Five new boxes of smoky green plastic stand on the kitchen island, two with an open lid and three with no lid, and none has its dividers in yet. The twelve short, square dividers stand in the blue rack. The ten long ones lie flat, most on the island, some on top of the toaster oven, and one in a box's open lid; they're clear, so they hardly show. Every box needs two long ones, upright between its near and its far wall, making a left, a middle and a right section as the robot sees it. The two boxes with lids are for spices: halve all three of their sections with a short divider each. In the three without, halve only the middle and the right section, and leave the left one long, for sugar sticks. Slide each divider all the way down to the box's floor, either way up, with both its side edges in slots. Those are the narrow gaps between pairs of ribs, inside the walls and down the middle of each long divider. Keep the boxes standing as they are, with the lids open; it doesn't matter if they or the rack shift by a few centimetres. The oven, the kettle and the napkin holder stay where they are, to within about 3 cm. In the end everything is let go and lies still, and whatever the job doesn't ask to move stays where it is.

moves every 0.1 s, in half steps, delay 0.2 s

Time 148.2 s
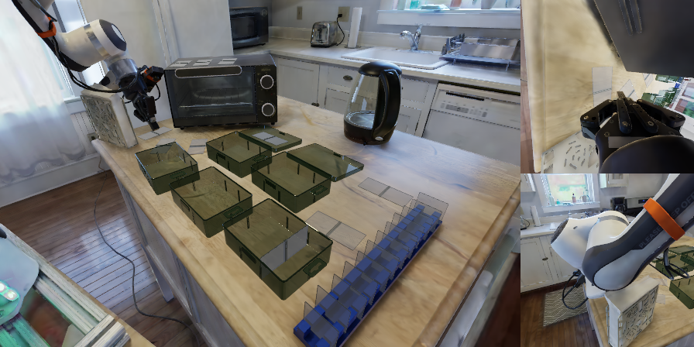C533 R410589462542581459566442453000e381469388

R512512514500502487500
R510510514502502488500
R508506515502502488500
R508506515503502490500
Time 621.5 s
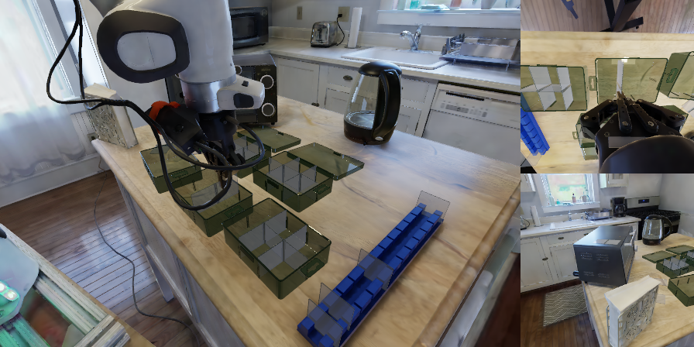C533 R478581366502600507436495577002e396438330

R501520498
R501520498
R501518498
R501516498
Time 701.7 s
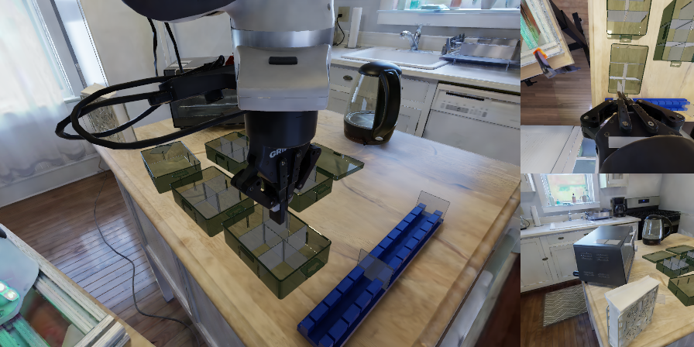C533 R501562321498600502575500567002e398438322

R471514550497502495498
R470514555497502495498
R468514559498504493498
R463518570498504493498
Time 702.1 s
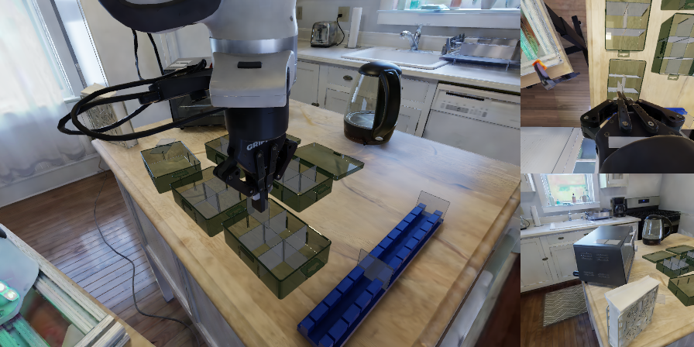C533 R495565330499600501574500567002e393437324

R472514554500504494498
R471514556500502494498
R471514558500504494498
R469516564502504494498
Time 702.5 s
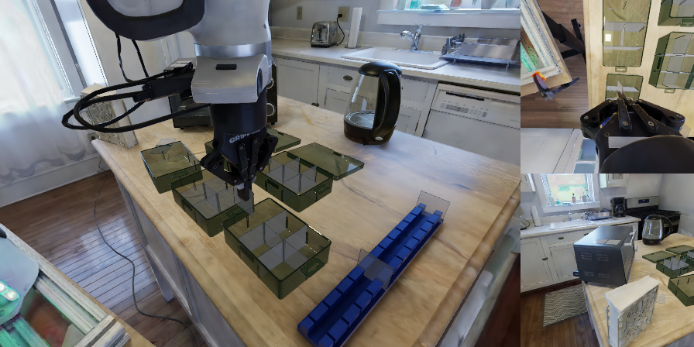C533 R489567339499600500574500567002e390437325

R475514559502504494498
R479514552502504494498
R484512543504504495498
R488512538504504495498
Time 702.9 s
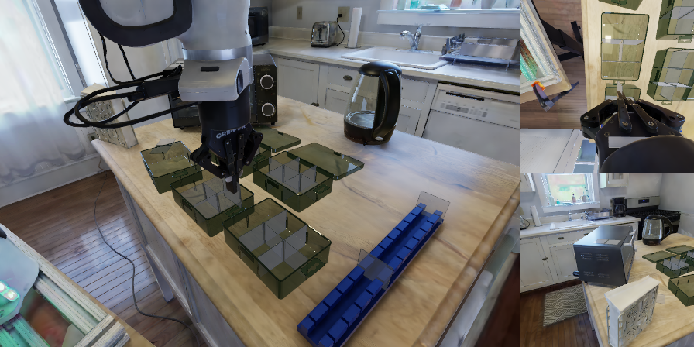C533 R483569347500600500574500567002e388437326

R491510533504506495498
R495508530504506495498
R497508528504506495498
R498506527504504495498
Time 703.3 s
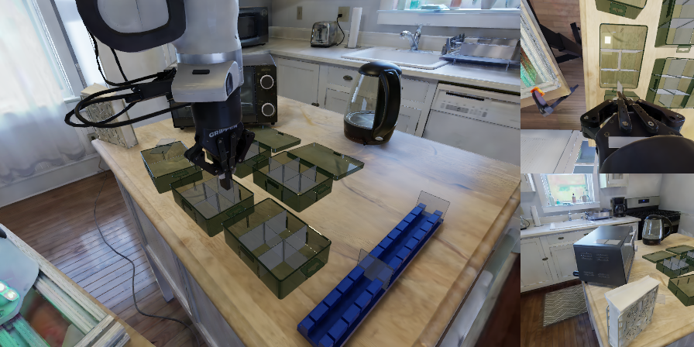C533 R480571352500600500574500567002e387436327

R498506525503504497498
R498506525503504497498
R501506521503504497498
R505504518504504495498
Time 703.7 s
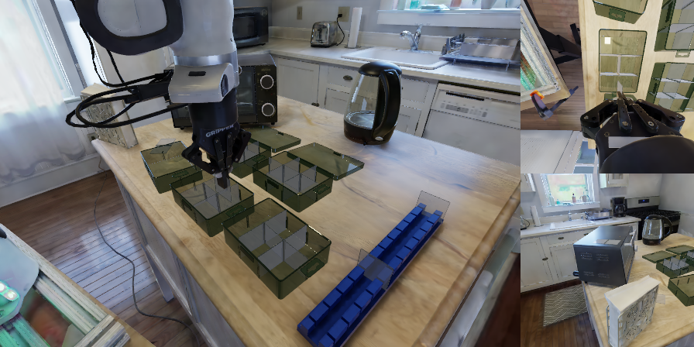C533 R479572354500600499574500567002e387436327

R508502515504504495498
R508502513504506495498
R509502511503506497498
R507502511503504497498
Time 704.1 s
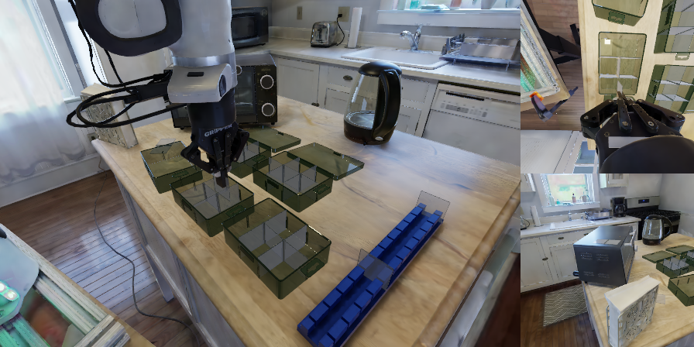C533 R478572355500600499574500567002e387436327

R505502510
R504502506
R503502503
hold
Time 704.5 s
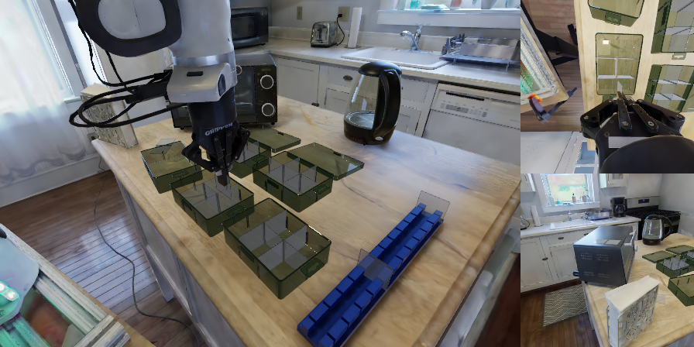C533 R479572356502600500575498566002e387436327

R503502499
R503502499
R503502499
hold
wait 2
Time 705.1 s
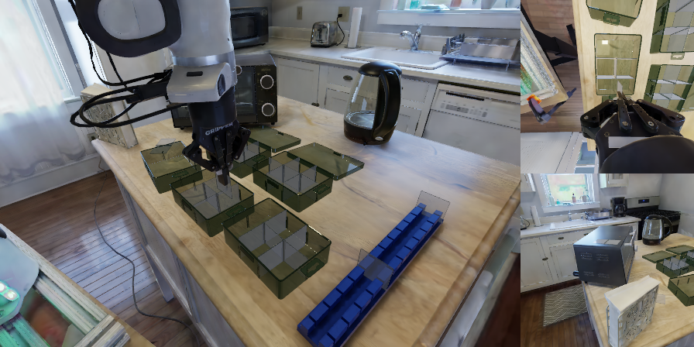C533 R479572356502600501575498566002e387436327

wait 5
R501502498
R499506496
R499506496
R497506497
R497504497
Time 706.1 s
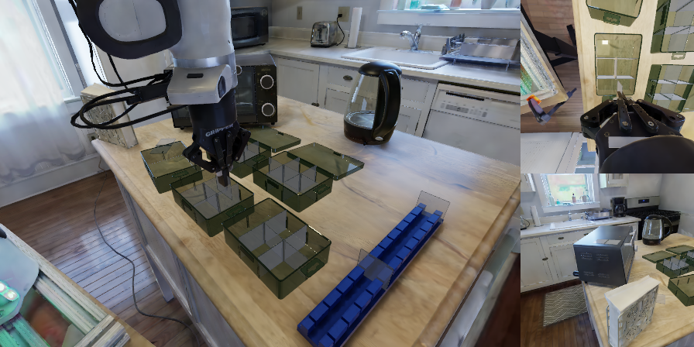C533 R479573356502600501575498566002e387437327

hold
hold
hold
hold
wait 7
